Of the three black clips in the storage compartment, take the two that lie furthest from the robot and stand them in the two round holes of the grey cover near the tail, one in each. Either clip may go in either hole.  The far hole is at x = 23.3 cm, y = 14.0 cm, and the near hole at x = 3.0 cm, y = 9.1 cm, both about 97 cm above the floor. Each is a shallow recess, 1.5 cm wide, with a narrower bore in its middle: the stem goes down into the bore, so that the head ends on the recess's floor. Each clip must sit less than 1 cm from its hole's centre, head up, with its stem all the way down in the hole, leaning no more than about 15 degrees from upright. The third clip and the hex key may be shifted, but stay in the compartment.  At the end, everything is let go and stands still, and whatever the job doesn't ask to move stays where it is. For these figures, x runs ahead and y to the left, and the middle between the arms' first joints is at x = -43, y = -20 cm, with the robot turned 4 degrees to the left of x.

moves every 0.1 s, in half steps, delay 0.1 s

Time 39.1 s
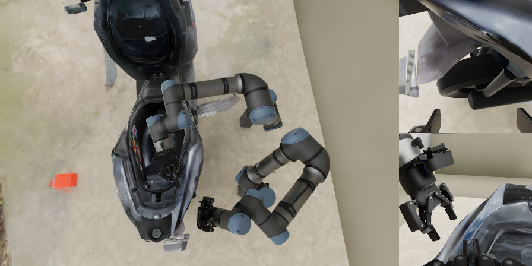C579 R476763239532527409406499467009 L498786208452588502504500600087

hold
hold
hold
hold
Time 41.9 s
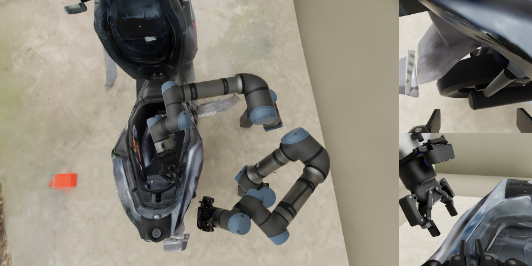C579 R476765239532527409406499467013 L498786208452588502504500600087

R497486507500500498506
R497496505
hold
hold
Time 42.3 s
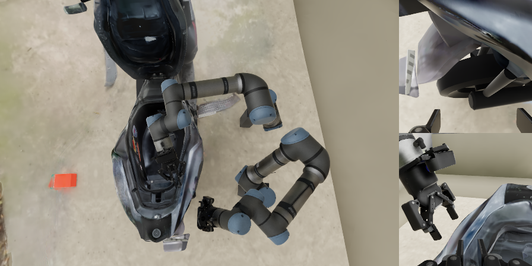C579 R476763239532527409406500467019 L498786208452588502504500600087

hold
hold
hold
hold
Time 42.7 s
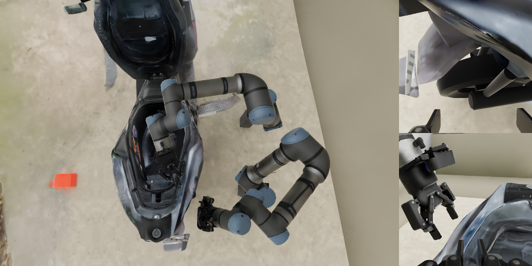C579 R476763240532527409406500467019 L498786208452588502504500600087

R452498539505510503500
R364494617515530505500
R321492661519540505500
R342492643517536505500
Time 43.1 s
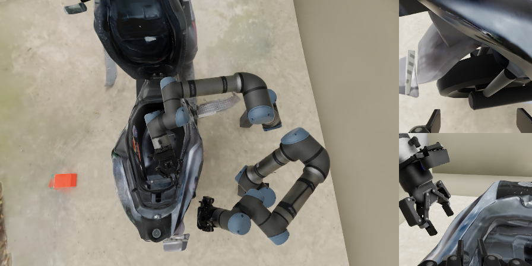C579 R470763244528529408404500471019 L498786208452588502504500600087

R388494605513526504500
R436496562509516503500
R469498532504508501500
R486500515
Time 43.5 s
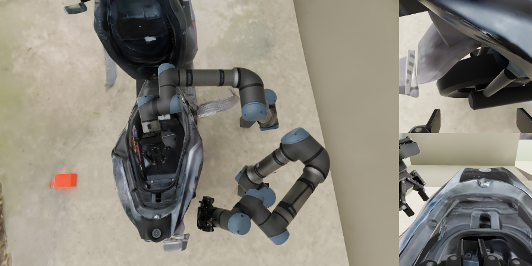C579 R454762258516535408401500483019 L498786208452588502504500600087

R495500507
hold
hold
hold
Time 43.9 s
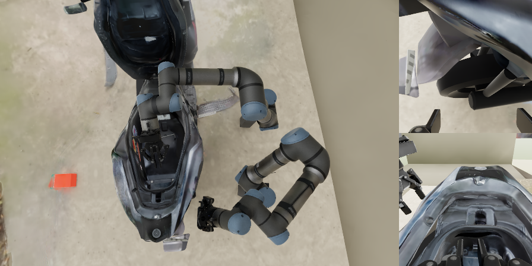C579 R453762260515536408401500484019 L498786208452588502504500600087

hold
hold
hold
hold
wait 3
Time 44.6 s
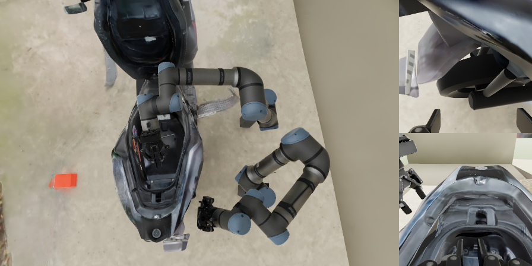C579 R453762260515536408401500484019 L498786208452588502504500600087

hold
hold
hold
hold
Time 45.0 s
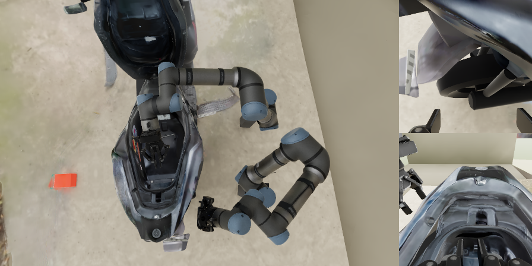C579 R453762260515535408401500484019 L498786208452588502504500600087

hold
hold
hold
hold
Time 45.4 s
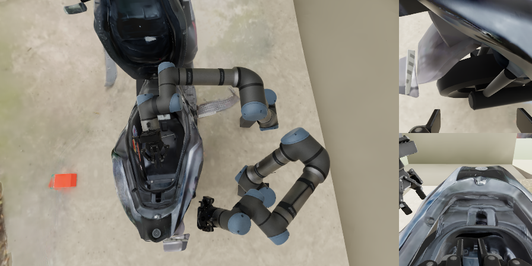C579 R453762260515535408401500484019 L498786208452588502504500600087

hold
hold
hold
hold
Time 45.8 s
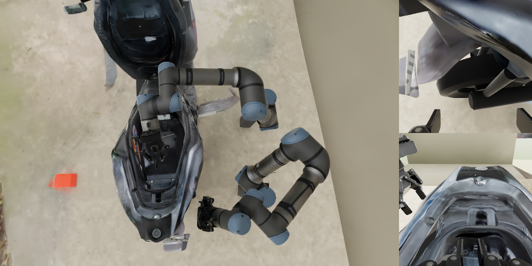C579 R453762260515535408401500484019 L498786208452588502504500600087

done
